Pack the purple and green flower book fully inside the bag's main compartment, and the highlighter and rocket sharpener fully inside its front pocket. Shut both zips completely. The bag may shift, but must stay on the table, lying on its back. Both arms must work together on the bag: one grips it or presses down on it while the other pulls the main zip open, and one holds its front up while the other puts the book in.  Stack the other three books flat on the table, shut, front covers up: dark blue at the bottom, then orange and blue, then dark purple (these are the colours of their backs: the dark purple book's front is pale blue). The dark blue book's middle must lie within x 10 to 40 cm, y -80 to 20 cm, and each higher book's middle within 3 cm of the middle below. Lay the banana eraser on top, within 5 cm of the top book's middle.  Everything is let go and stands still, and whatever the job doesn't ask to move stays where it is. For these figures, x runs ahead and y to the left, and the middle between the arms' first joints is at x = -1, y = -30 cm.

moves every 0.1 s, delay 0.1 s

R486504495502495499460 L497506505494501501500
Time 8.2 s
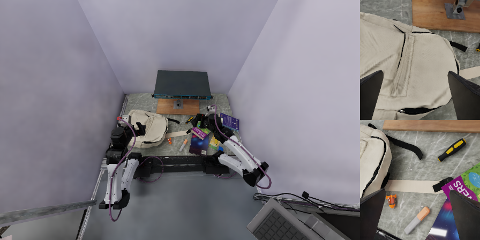C559 R534684359457546578588541524088 L433673342514530594598480492088

R472508489503490498460 L493512509489501503500
R464510486505487497460 L491515513485502503500
R459508488507486497484 L493514513484505504500
R460505491510487497489 L496507512486507505500
R461503493511487497500 L496503510488508505500
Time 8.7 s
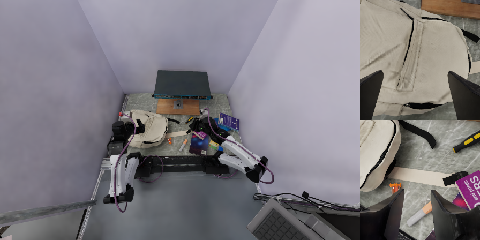C559 R523689353448548570585538537036 L429681346511548587598480499088

R460502493511486497500 L495503511488507505500
R459501493511486498500 L492505512487506505500
R460501493511487498500 L492505511487506505500
R458502491511486499500 L492505512487506505500
R457502490512486499500 L491505512487506506500
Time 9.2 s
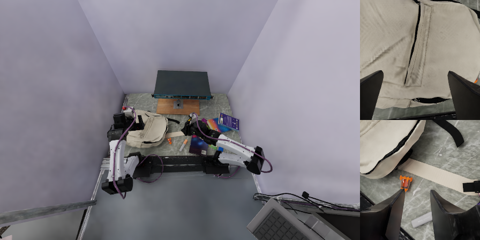C559 R508694347437547561577531556035 L426687351513566574599484498088

R458501491512486499500 L491504511488505505500
R457501490511485499500 L489505512487505506500
R456500490511485499500 L488507511486504506500
R456498490511485500500 L487505511487504506500
R452494487511483502500 L486505511487504507500
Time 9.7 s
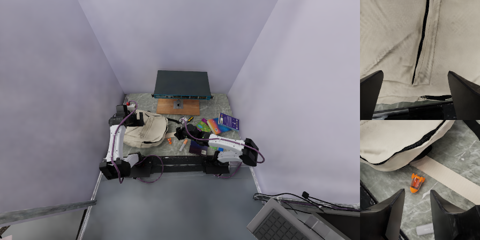C559 R494702341430549552567522571035 L423694357513582556599486497088

R449488487512482503500 L486507511486504507500
R448483488511482505500 L486507510486504506500
R446483487511482505500 L487508510485504506500
R446485486511481505500 L487508510484504506500
R447486485510482504500 L488507509485504506500
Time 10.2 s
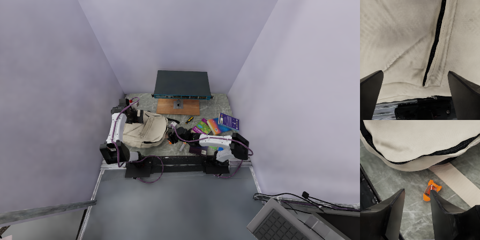C559 R480707335423550540553514584035 L419700362510592538599491496088

R446487484510481504500 L488511508485504506500
R446488483510481504500 L489515506485504505500
R448488484510481504500 L490515506486504505500
R448492484509482503500 L493519504491504504500
R451493486509483503500 L496519502495504503500
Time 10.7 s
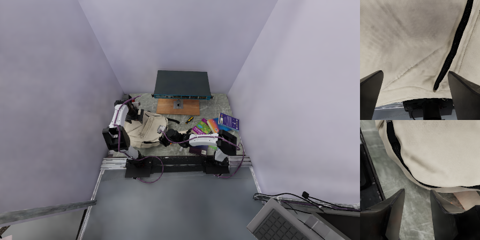C559 R464712330418551527535507593035 L415708367506598519600494496088

R454493487508485504500 L498517500499503502500
R463491489507488505500 L499516500499503501500
R469491493506491505500 L499511501
R472490496505494506500 L499505502
R473490499504495507500 L499502501
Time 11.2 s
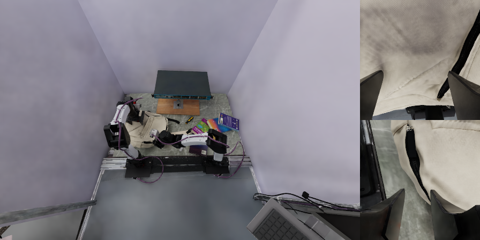C559 R454716326417552519523502597035 L414714367505599516600496495088

R475491498503496506500
R477490498503496506500 L500502498
R478487498503496507500 L500501498
R478486498504496507500 L500501498
R478487498504497507500 L500501498
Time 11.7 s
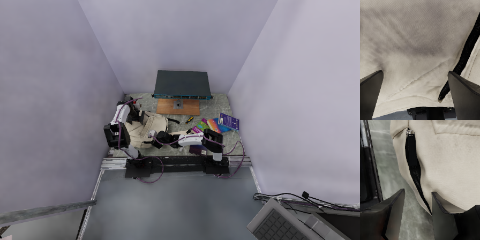C559 R450719327417552518522502598035 L414714367505598517600496494088

R479488498503497506500 L500501498
R482487497503497506500 L501500498
R484486498503497506500 L501500498
R485485497503497506500 L501500498
R486485497503497506500 L500500498
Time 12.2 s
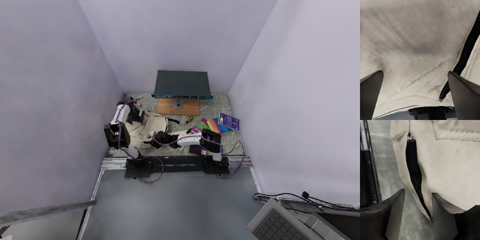C559 R448720327416551518521501598035 L414714367505599516600496493088

R486485497503497505500
R486485497503497505500
R487486497502497505500
R492490498502498504500
R497496499
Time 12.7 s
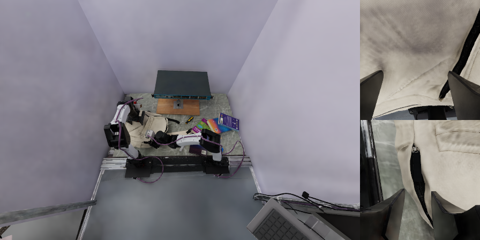C559 R445717326414548517519500598035 L414714367505599516600496493088

hold
hold
R501502500
R501502500
R501502500
R501502500
R501502500
R501502500
R501502500
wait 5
R495505501
R489509502
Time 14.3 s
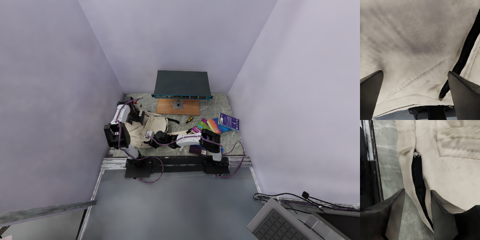C559 R444716326413546517518499598035 L414714367505599516600496493088

R485511503
R483507504
R484500504
R487494502500500503500
R488494502
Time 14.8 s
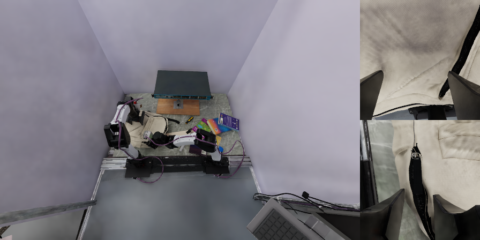C559 R441723327414549516518500598035 L414714367505599516600496493088

R489496502
R489498502
R489499502
R489500501
R492499501
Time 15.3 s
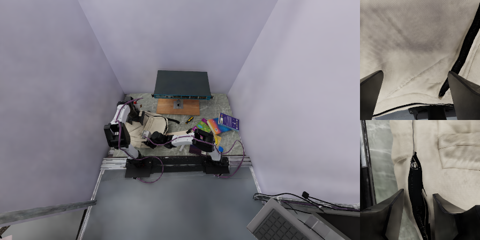C559 R437723328414548516518499598035 L414714367505599516600496493088

R494498500
R497498500500500501466
R497498500500500501466
R497498500500500501479
R498498500499501501489
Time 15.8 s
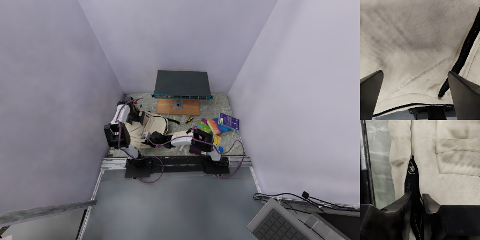C559 R436723328413547516518499598012 L414714367505599516600496493088

R498498500499501501489
R498498500499501501489
R498498500
R498498500
hold
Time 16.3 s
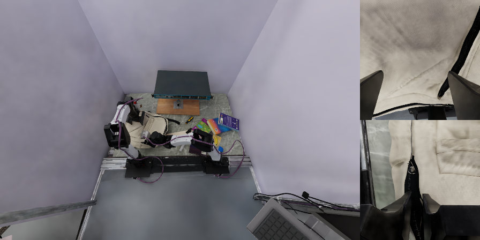C559 R436723328413547516518499598012 L414714367505599516600496493088

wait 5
L506510504
L512520509
L512532510
L510538510
L505541510502498501500
R500498501 L501542512503498501500
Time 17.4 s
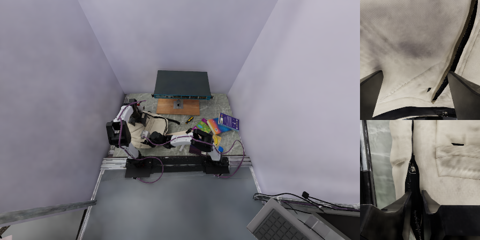C559 R436723328413547516518500598011 L418722367506599513599495491088

R512499500499501493490 L500532511504498501500
R525497499498501486490 L500527511503498500500
R537495498497502480490 L500525511503499500500
R548496498496502474490 L501525511
R559497498495503473490 L501525511
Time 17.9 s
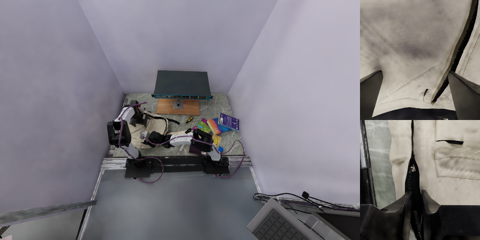C559 R437724328416553516518500598011 L418725367504599514600497492089

R566499498495504472490 L500525511
R566499501498504479491 L500525511
R563500502501502485492 L500525511
R561500506503501490492 L500525511
R559499510504501493492 L500525511
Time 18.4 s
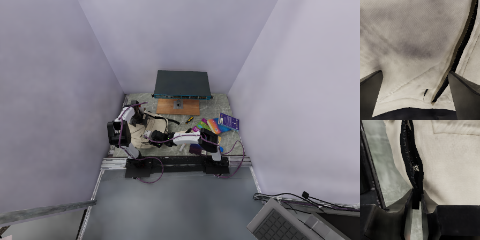C559 R452724326430570516522501597009 L418725367504599514600497492089

R553498518505501494492 L500525511
R548498525506500495492 L500525511
R542497533507500496492 L500525511
R539497540508500496492 L500525511
R536495547509501497492 L500525511
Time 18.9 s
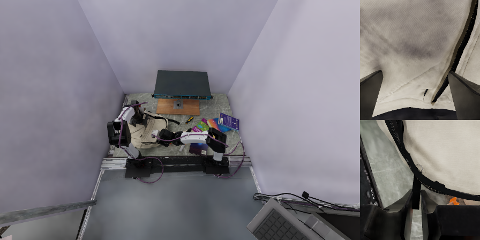C559 R466726329434574515523501597009 L418725367504599514600497492089

R532492552511501498492 L500525511
R528489557513502500492 L500525511
R523486560515502501492 L500525511
R517484559515501503492 L500525511
R512483558516501504492 L500525511
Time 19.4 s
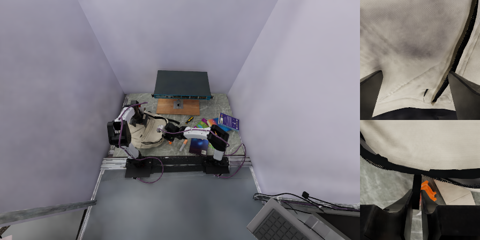C559 R476728341439577516525500597009 L418725367504599514600497492089

R508485556516500506492 L500525511
R505486555516499508492 L500525511
R502488556516499509492 L500525511
R500491557517499510492 L500525511
R495493557518499511492 L500525511
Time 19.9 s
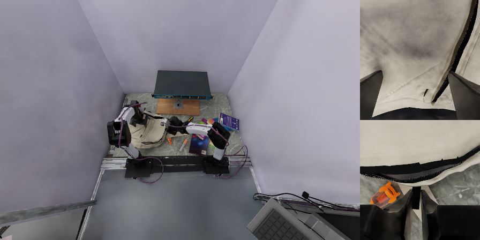C559 R480727356436574524529494596009 L418725367504599514600497492089

R491491556519499512492 L500525511
R486490554518498513492 L500525511
R482487553517497513492 L500525511
R476484550515496511492 L500525511
R472481549513495510492 L500525511
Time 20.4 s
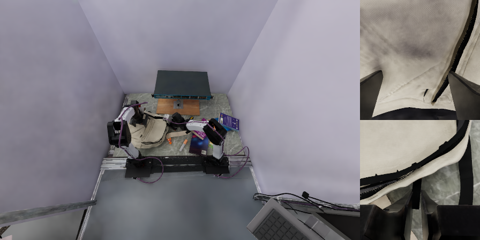C559 R480731372433567533534488593009 L418725367504599514600497492089

R467480545512494508492 L500525511
R465481540510494507492 L500525511
R461483530509493506492 L500525511
R458486522507492505492 L500525511
R460490513506493503492 L500525511
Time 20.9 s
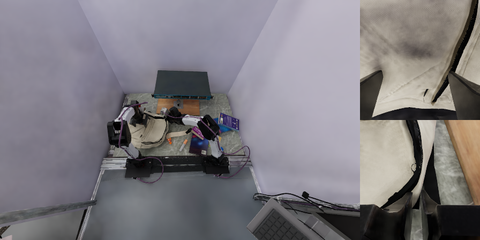C559 R471730388430561538537484592009 L418725367504599514600497493089

R464492509505494502492 L501525510
R500500500500500500492 L500500500500500500500
R500500500 L500500500500500500500
R501499497 L502498499
R501498497 L502498499
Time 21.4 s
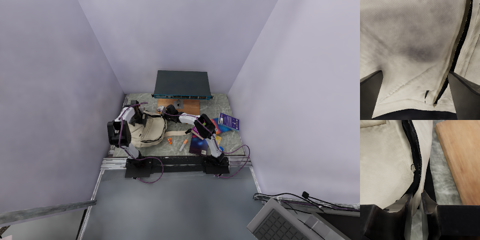C559 R466730393430560539537484591009 L416725368498599516600503493089

R500497497 L502499499
R501498497 L502499499
R501497497 L502499499
R501498497 L502499499
R500497497 L502499499
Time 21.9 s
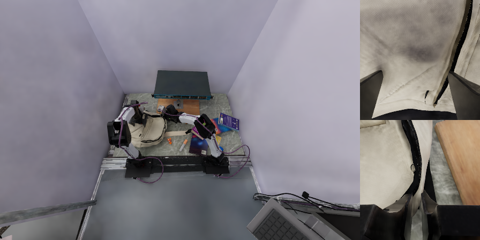C559 R466730393430560539538484591009 L416725368498599516600503493089

R491495498504495500492 L502499499
R482492499506491501492 L502499499
R482492499505492501492 L502499499
R475492500505492502492 L503500499
R470494499505492503492 L503500499
R467494499505492504492 L504500499
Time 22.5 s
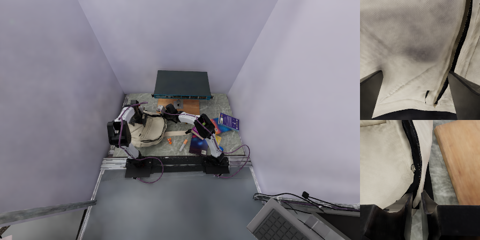C559 R465728394431561538535482592009 L415725368497599516600504493089

R471495496504493504492 L505501499499500497500
R473496494503494504492 L505501499499501497500
R474497492502494503492 L505501499500501497500
R472497493502494503492 L505500499500500497500
R472497492502494504492 L505501499500500497500
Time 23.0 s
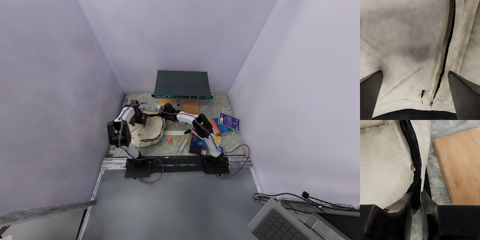C559 R460728396430560539534480592009 L415725368497599516600505493089

R472497491502494504492 L505501499500500497500
R473498491502495504492 L505501499
R474498490502495504492 L504500499
R476499489501495504492 L504500499
R478499489501494504492 L504500499
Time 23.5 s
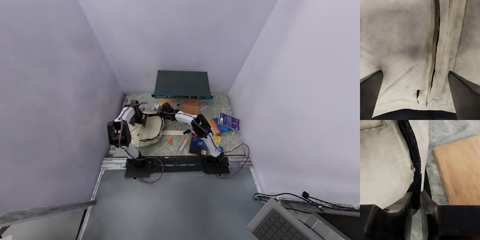C559 R457727397430560539533479592009 L415725368497599516600504493089

R479499489501494504492 L504501499
R478499489501494504492 L504500499
R478499489501494504492 L504500499
R478499489501494504492 L504500499
R480499489501495504492 L504500499
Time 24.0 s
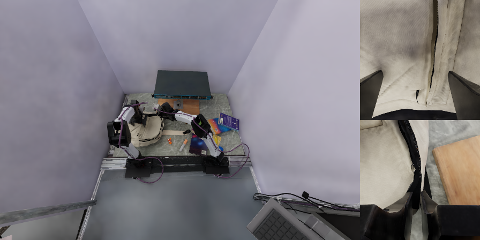C559 R457727397430560539533479592009 L415725368497599516600504493089

R482499488501495504492 L503501499
R482499488501495504492 L503500499
R491498492501496502492 L503488499
R500497496501498500492 L503476499
R500498496 L505469502500501494500
R499498495 L504466505501501492500
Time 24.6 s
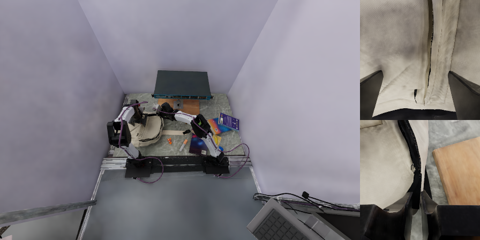C559 R456727397430560539533479592009 L416723368499599515600502493089

R507497493 L502475504501501494500
R515497490500497500492 L496484502
R524497488500497500492 L493491501
R530497486499497500492 L491492502501501503500
R533496488 L490492504502501504500
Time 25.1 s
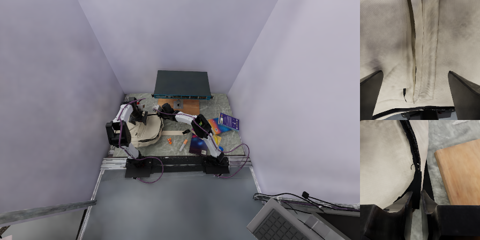C559 R457726395428558539532478592009 L420717368510599514599491493089

R533496493499498500492 L489492506502501505500
R530497495 L490493506502501505500
R527499500 L491496504502500504500
R526500501 L493499501500500503500
R527500502 L495500499
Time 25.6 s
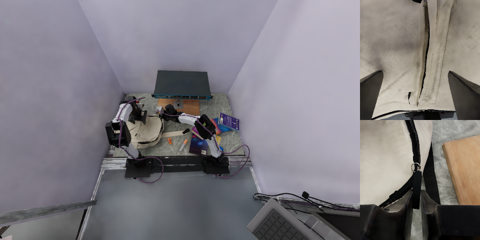C559 R461725390425556535529480594009 L418715369508599515599493492089

R529500501500501497492 L498500500
R531500501500501497492
R531500502500501497492
R529501503501502497492
R526501505501502497492
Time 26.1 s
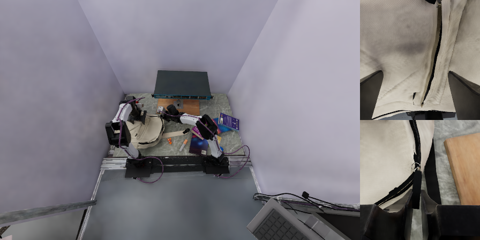C559 R464724389423555533527481594009 L417715369506599515600495492089

R524502506501503497492
R523502507500503496492
R522502506500503496492
R523502507500503496492
R521502506500503496492
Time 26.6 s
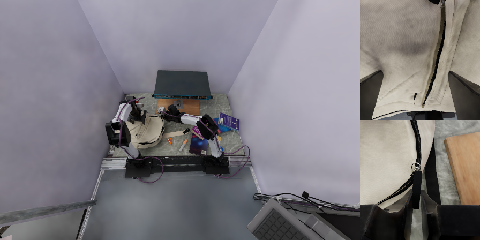C559 R465723388423555533527481594009 L417715369506599515600495492089

R517503506500503497492
R510504504500503497492
R504504501
R501504500
R500503500
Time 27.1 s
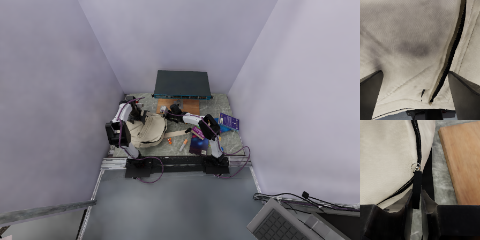C559 R470723390425556534528480594009 L417715369506599515600495492089

R500502500
hold
R499501499
R498501499
R498501499
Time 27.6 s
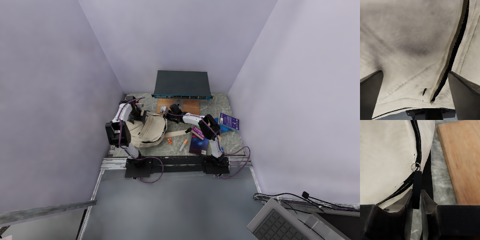C559 R470724390426557535529480594009 L417715369506599515600495492089

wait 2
L494507501
L488514503
L489523504
L490530504
L495535503
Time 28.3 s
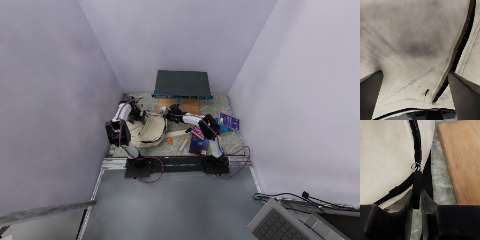C559 R470724390426557535529480593009 L415718370507599514600494493089

L496538503
R491499501 L496531503
R482497503 L495524503
R474495505 L496517503
R466493507502499503492 L496516503
